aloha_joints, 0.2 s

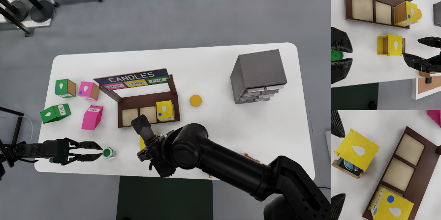R joints -57 -43 72 -114 -118 53 -60, 369 -44 83, 26 25 -93, 57 -82 -6, 95. L joints 54 104 25 -125 47 8 -31, 319 168 128, 5 -67 -74, -100 -7 0, 12. Camera 305 -201 861, 24 16 -96, 4 -99 -15
[0.943, 1.811, 0.430, -2.173, 0.820, 0.145, -0.536, 0.12, -0.996, -0.748, 1.261, -1.985, -2.056, 0.920, -1.047, 1.00]

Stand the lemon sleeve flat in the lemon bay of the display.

[0.943, 1.811, 0.430, -2.174, 0.820, 0.145, -0.536, 0.13, -0.904, -0.674, 1.265, -2.051, -2.163, 0.610, -1.388, 1.00]
